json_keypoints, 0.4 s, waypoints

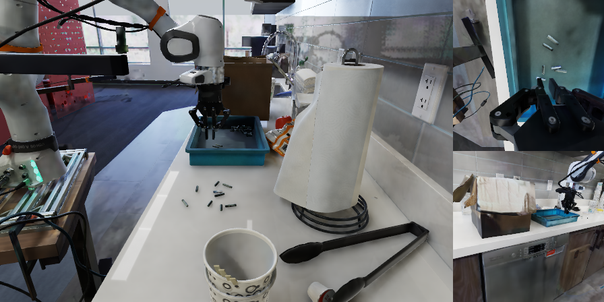R 545 -128 72, -2 -1 -100, 95 -32 -2, 18. Camera 383 -968 380, 23 89 -39, 97 -25 0
{"arm": {"points": [547.6, -126.9, 191.7, 527.4, -121.6, 72.0, 563.0, -133.7, 71.4]}}

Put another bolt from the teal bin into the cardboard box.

{"arm": {"points": [545.0, -135.0, 169.7, 527.5, -129.3, 49.7, 562.0, -140.6, 49.6]}}
